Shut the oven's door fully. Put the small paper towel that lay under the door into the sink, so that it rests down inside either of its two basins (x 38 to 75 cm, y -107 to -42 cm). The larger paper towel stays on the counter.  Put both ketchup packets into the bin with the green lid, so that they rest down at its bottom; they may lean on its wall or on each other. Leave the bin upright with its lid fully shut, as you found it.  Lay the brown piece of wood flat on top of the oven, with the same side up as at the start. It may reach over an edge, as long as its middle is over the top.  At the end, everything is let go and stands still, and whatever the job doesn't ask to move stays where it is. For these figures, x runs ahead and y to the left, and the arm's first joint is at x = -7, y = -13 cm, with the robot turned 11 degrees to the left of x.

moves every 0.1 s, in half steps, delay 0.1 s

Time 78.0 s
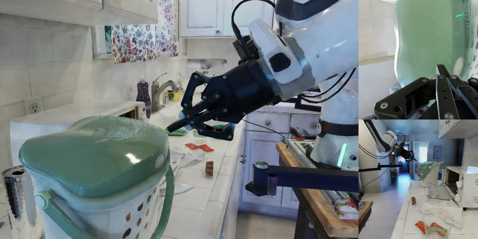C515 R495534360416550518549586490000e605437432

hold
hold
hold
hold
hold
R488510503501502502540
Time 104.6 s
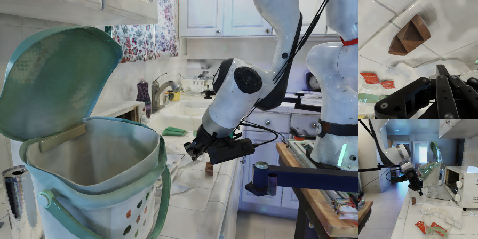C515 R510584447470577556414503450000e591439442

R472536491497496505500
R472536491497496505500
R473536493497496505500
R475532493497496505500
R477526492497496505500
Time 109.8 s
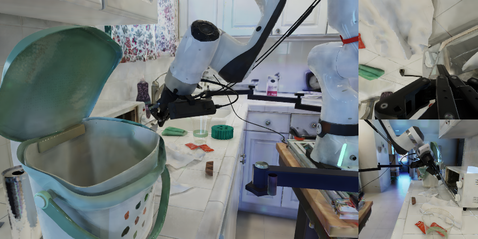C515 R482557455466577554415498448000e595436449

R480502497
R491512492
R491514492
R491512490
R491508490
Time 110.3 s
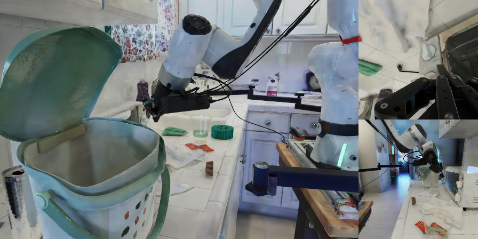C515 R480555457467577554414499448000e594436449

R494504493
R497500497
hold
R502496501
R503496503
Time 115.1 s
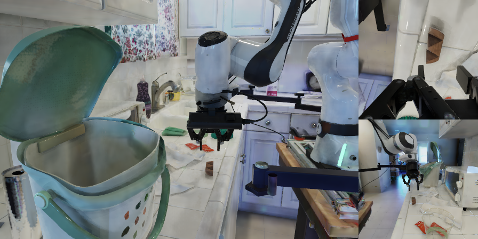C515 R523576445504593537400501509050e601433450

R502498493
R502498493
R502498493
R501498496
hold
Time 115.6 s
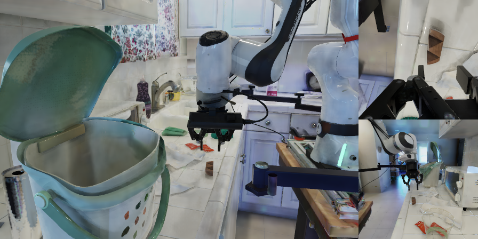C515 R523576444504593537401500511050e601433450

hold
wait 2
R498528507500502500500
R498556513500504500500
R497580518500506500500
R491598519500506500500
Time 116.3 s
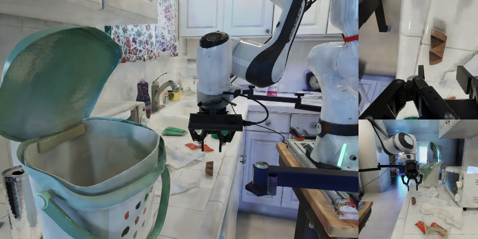C515 R525577445505593538401500513050e600433450

R487594518
R483586513
R478566509
R475548507
R473532506499496504500
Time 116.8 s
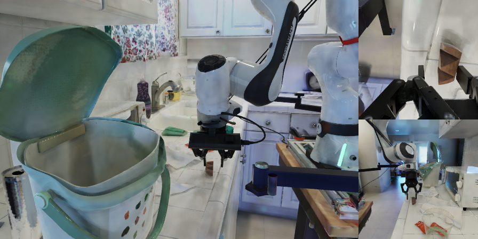C515 R527590446509592537401502517050e592438446

R473522506499496504500
R475516507499496504460
R475516507499496504460
R477516507499496504460
R479516506499496504464
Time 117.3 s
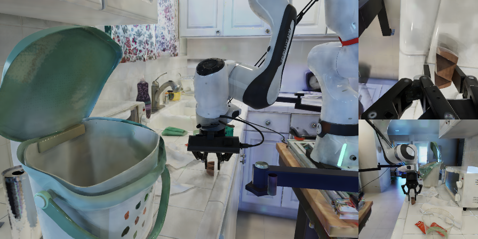C515 R526592446508593537401502517031e590439445

R481516507501496504474
R487514506501498502478
R493514504501500502478
R497514503500500500478
R499514502
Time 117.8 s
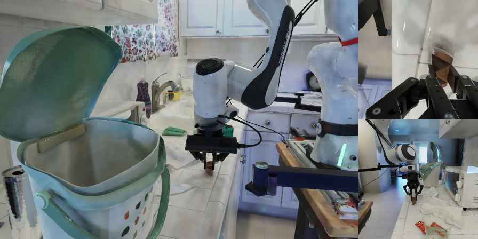C515 R523592447506593537401500515022e590439446

R499514502
R499514502
R499514502
R499496502
R499476502
R501436502
R502396499
R506400500
R514418498
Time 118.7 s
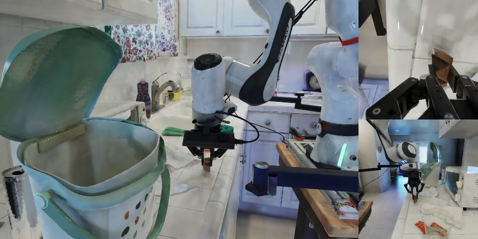C515 R521587448505593538401499516022e592438447

R522448496
R530472496498500494490
R532484495498500492490
R532486495498500492490
R526484495498500494490
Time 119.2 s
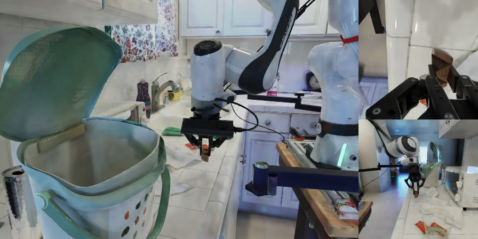C515 R520581448504593538401498516022e597435449

R517484495
R509488495
R503494497
hold
hold
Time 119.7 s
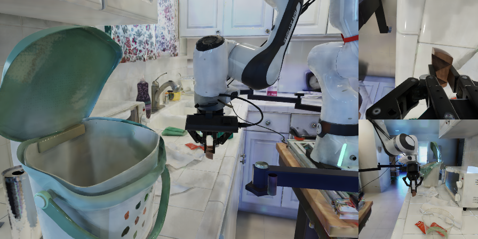C515 R523578447506593537401500515022e599434450

R498506501
R498504501
R498504501
R496504501
R496504501
R496504501
R496504501
R496504501
R496504499
R496502499
R494500500
R494500500
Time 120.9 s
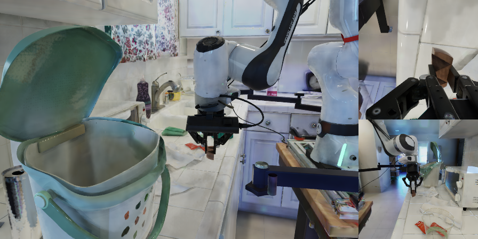C515 R524579447507593537401501515022e599434450

R494500500
R496500499
hold
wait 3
R477482498498482501490
R455466494494466502490
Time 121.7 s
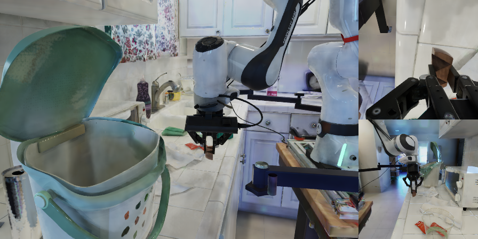C515 R523579447506593537401501515022e599434450

R434448496492452502490
R425436501492446502490
R423426508495442504490
R424422512497440505490
R426418517500440506490
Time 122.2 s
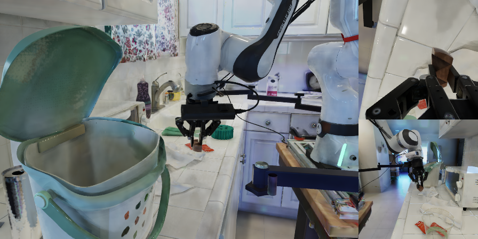C515 R511571445496594533401500487022e600433451

R428416519502440508490
R431414520505440509490
R433412521507440508490
R436410523509440510490
R438408524511442509490
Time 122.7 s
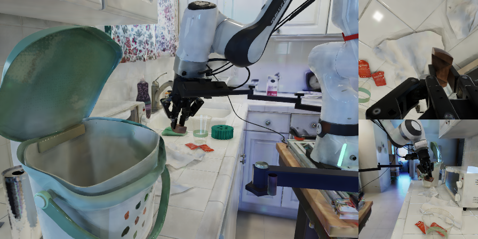C515 R496557447481594530412497453022e605431455

R441406525515442508490
R443404527517442510490
R430410531517446510490
R419418536517450510490
R410444541514462506490
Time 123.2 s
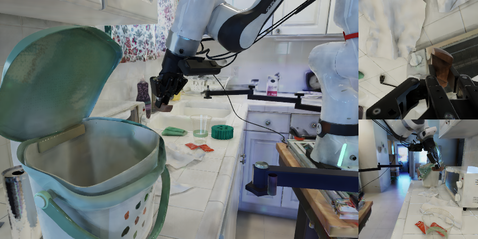C515 R484541451466590527433497426022e608430457

R404468542512474505490
R412490536509484504490
R409508531504490501490
R404516528502492499490
R415514523
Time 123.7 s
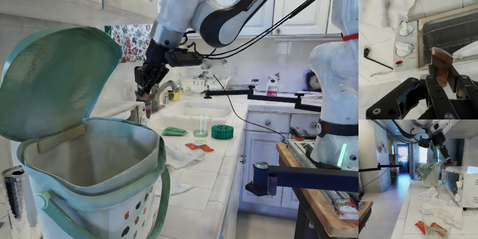C515 R469535457461588528443500418022e602432457

R415512524
R421510523
R427508521
R437506518
R453504511
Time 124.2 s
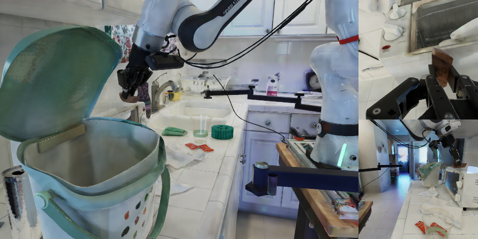C515 R457537462461588528443501418022e591437454

R465510508
R474514505
R478516504
R480514504
R480512504
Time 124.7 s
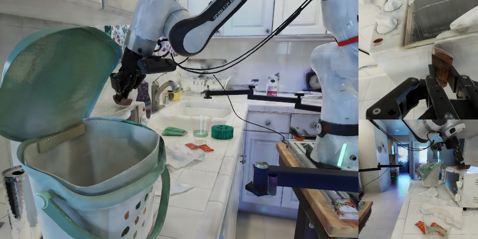C515 R452540463461588528443501418022e587440453

R484512503
R488516501
R492518502
R494518502
R496518501
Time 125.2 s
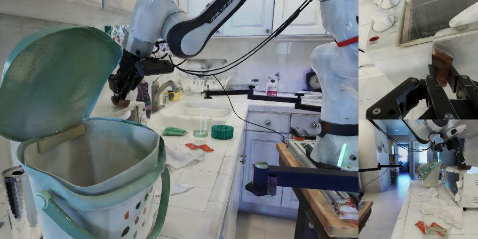C515 R450541463460587528444501417022e585441453

R496518501498498501522
R496518501498498501522
R498518501499498498522
R498512501498498499514
R498500499498498501505
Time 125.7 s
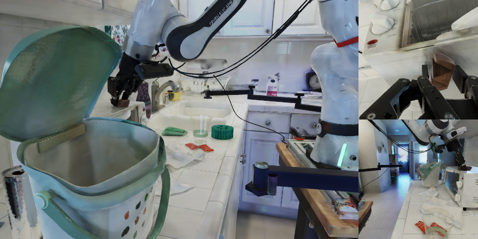C515 R450544464460587528444501417042e584442453

R500490500
R499490498
R501490498
R501490498
R502490499
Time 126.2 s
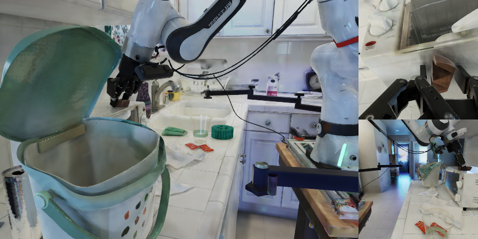C515 R449544463460588527444500417045e583442453

R502490501
R504492501
R504494501
R504496499
R506500498
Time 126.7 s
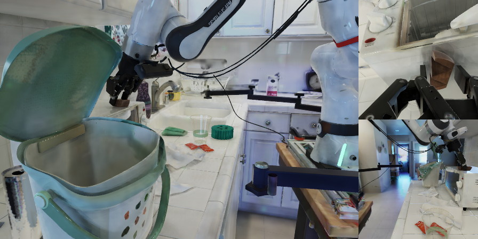C515 R449543464459587527445500417045e584442454

R506502500
R506502500
R507502502
R507502502
R506502500
R504502501
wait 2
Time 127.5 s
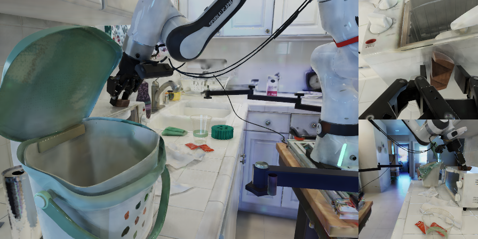C515 R449543463460587527445500417045e584441454

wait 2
R523486485
R546474470
R551470467
R567468458
R575472456
R579478456
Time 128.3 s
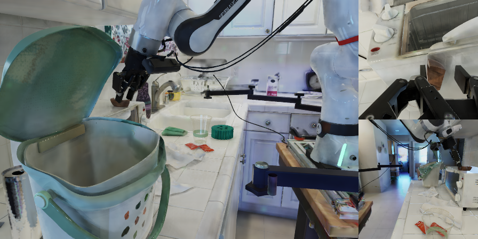C515 R456539458460588525446500416045e590438454

R586488458
R590494459502506501500
R593500461502506501500
R571500471503506503500
R572504496503510503511
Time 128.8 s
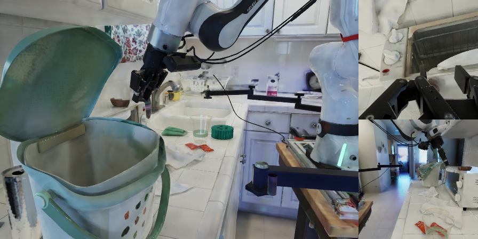C515 R471538449461588526445500416045e601432455

R576510518503514503511
R584514532503518503508
R564508527501514504500
R559508539502516506500
R557510554502520506500
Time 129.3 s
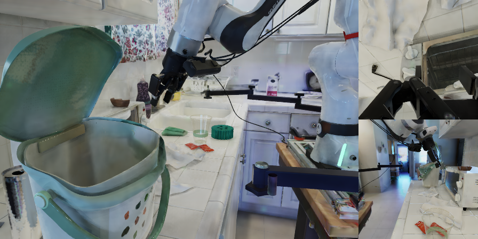C515 R485541450463588529440501420056e610430458

R559514568502524506500
R546512558502520506500
R546516558502518506500
R546524559502520506500
R552532564502522506500
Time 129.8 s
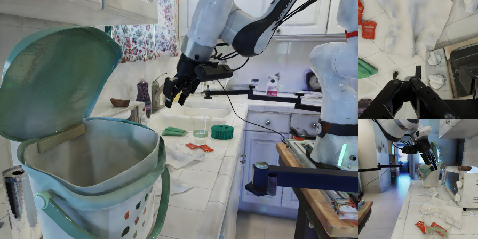C515 R496545460467588533431501428056e616428461

R538526553502518506500
R538530552502516506500
R538534552500516506500
R541542557500518508500
R530534546500514508500
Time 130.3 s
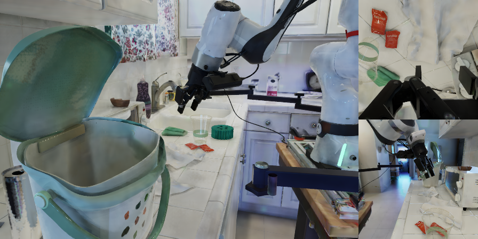C515 R506552470472588539423503436056e619428463

R529540544498514509500
R529544544498516509500
R535552550498518507500
R524542541498514507500
R524548541496514507500
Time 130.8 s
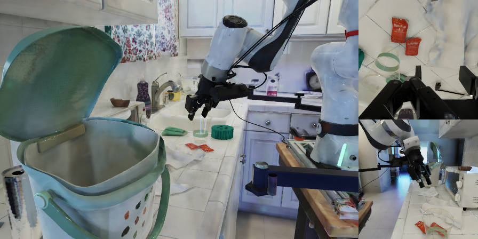C515 R515560479475587543417504444056e619428464

R523556543498514507500
R527564549498516507500
R520558542497514505500
R517554537497512505500
R509546531497510505500
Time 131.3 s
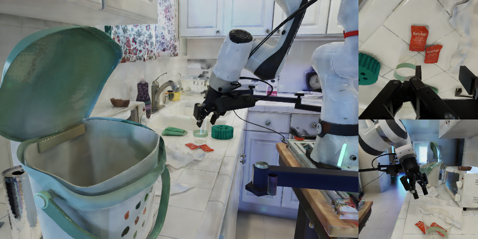C515 R523568486478587545413503451056e617428465

R506542527497508505500
R503538526497508505500
R502534522497506505500
R499530519497506505500
R497526518497506505500
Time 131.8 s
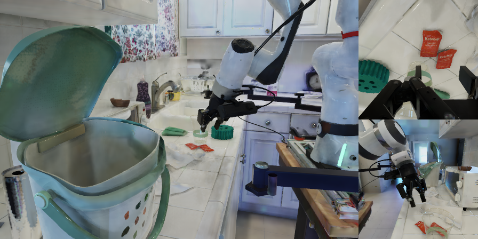C515 R527574491480586546410503456056e613429465

R496524516497504503500
R496524516497504503500
R496524516497504505500
R494522514497504505500
R493518510
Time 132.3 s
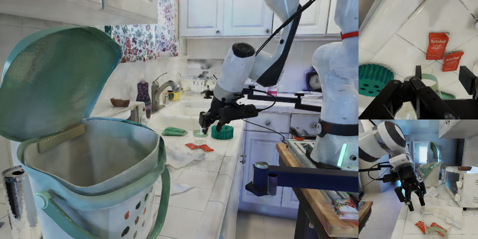C515 R529577492481586547409502458056e610429465

R490514509
R488510508
R487510506
R485510506
R488508508
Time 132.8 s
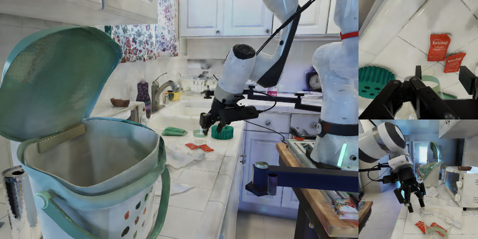C515 R530578493480586546409502459056e609430465

R488506508
R489504505
R492502500
R496500499
hold
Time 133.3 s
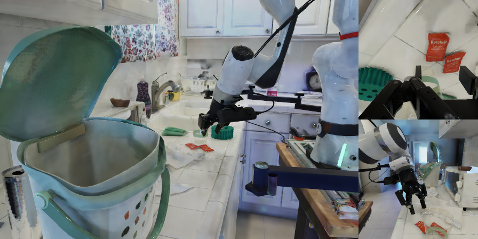C515 R528579494480587546409500459056e607430465

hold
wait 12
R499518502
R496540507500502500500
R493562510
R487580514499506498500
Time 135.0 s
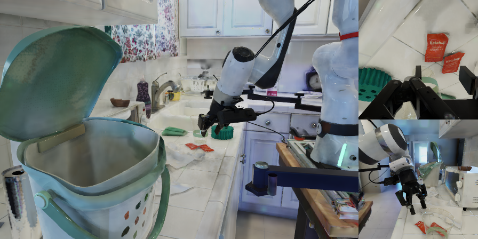C515 R528580494478586546409499459056e605431465

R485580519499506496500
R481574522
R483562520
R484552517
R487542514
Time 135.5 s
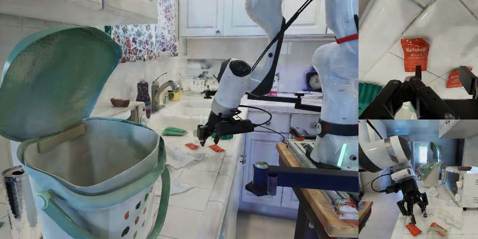C515 R527590495480586547408500461056e594436463

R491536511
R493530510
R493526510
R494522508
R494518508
